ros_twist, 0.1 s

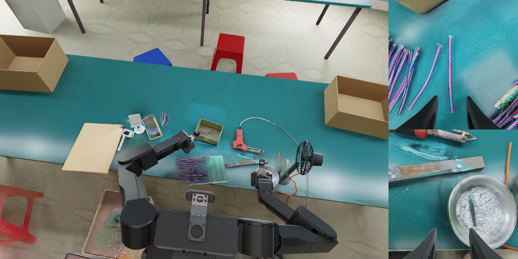R 350 -316 104, 57 -11 -82, 1 -99 14, 35. L 503 94 28, 11 -9 -99, -67 -75 -1, 31. Camera -102 18 1269, 52 3 -86, 10 -99 2

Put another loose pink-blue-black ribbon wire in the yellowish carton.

right_twist: {linear: {x: 0.000, y: 0.000, z: 0.000}, angular: {x: 0.00, y: 0.00, z: 0.00}}
right_gripper: {position: 0.035}
left_twist: {linear: {x: -0.005, y: 0.003, z: -0.034}, angular: {x: 0.00, y: 0.01, z: 0.02}}
left_gripper: {position: 0.032}
